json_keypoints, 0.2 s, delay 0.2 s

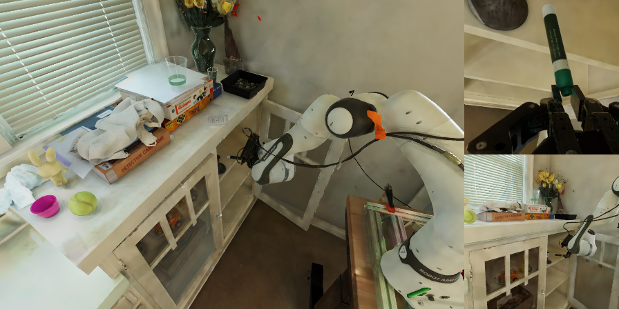R 589 -440 80, 52 -39 -76, -15 -92 37, 18. Camera 427 396 932, 21 -69 -69, -96 -29 0
{"arm": {"points": [527.0, -393.1, 171.6, 591.7, -422.0, 72.9, 586.2, -457.0, 86.9]}}

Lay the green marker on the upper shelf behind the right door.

{"arm": {"points": [588.2, -411.0, 139.4, 657.5, -448.1, 48.3, 651.8, -466.8, 53.8]}}
